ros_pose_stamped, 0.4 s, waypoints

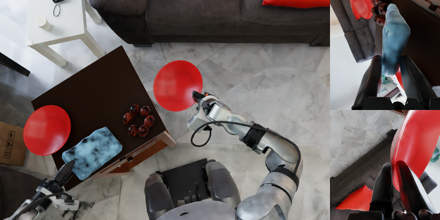R 353 -132 793, 60 19 -77, 49 68 55, 7. L 249 287 885, 61 -59 -52, -25 48 -84, 25. Camera 137 -56 1615, 24 4 -97, -30 -95 -12
right_pose: {position: {x: 0.3534, y: -0.1316, z: 0.7927}, orientation: {x: 0.341, y: 0.878, z: 0.212, w: 0.262}}
right_gripper: {position: 0.0071}
left_pose: {position: {x: 0.2489, y: 0.2874, z: 0.8847}, orientation: {x: -0.269, y: 0.830, z: -0.432, w: 0.230}}
left_gripper: {position: 0.0247}

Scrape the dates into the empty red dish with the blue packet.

right_pose: {position: {x: 0.3534, y: -0.1316, z: 0.7928}, orientation: {x: 0.341, y: 0.878, z: 0.212, w: 0.262}}
right_gripper: {position: 0.0000}
left_pose: {position: {x: 0.2472, y: 0.2821, z: 0.8856}, orientation: {x: -0.252, y: 0.842, z: -0.426, w: 0.215}}
left_gripper: {position: 0.0000}
